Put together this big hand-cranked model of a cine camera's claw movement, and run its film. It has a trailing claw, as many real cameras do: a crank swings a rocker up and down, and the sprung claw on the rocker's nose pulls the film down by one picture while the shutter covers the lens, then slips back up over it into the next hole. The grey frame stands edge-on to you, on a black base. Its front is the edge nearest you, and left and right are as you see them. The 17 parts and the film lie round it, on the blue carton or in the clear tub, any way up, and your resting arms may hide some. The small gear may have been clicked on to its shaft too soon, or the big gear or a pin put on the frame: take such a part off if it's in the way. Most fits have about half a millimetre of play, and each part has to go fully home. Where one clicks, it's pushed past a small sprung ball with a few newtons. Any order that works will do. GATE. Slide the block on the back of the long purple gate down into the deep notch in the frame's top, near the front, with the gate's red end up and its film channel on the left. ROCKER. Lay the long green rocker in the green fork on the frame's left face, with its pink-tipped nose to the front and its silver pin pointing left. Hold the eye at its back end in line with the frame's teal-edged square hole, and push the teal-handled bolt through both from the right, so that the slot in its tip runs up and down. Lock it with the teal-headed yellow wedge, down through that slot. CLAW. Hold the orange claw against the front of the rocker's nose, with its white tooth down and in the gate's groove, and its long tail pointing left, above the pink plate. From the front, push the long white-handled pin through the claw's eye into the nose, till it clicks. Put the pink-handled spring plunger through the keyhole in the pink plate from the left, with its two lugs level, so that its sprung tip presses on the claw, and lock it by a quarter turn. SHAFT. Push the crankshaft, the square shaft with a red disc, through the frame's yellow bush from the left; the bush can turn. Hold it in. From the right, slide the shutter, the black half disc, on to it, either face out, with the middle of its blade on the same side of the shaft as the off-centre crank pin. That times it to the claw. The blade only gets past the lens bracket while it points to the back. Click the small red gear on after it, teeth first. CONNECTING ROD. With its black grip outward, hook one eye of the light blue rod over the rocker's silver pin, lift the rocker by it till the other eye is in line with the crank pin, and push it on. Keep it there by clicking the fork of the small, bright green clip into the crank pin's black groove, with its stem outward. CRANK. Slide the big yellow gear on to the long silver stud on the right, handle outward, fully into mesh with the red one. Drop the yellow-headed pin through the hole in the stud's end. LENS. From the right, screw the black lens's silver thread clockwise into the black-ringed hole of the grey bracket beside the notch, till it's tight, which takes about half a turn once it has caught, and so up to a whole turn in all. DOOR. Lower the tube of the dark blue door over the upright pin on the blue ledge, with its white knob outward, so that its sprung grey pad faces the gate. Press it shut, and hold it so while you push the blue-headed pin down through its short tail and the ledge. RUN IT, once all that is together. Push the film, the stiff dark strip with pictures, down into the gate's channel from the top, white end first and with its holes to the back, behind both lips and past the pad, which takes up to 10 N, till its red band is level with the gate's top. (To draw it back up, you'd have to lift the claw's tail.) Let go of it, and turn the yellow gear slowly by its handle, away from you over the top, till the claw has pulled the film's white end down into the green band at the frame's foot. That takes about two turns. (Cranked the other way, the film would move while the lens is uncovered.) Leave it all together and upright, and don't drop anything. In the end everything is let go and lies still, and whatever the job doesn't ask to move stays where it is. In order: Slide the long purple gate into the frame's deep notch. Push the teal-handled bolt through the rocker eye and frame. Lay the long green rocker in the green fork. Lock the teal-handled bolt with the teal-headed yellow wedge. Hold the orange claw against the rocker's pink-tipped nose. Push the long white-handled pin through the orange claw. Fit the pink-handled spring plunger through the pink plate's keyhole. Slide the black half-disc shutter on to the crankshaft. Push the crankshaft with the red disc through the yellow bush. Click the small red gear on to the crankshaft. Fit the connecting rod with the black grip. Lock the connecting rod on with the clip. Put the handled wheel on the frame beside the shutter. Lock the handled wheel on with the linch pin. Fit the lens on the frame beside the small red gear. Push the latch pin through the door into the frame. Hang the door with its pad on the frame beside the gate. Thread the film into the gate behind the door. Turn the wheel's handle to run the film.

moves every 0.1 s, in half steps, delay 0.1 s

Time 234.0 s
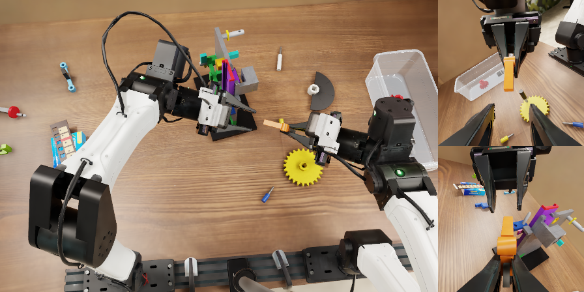C569 R529663321413527541531466589009 L514659323596523483474541412033

R502524492 L507498484490502501500
R500522492 L503496488494502500500
R500522492 L503496488
R500522492 L503496488
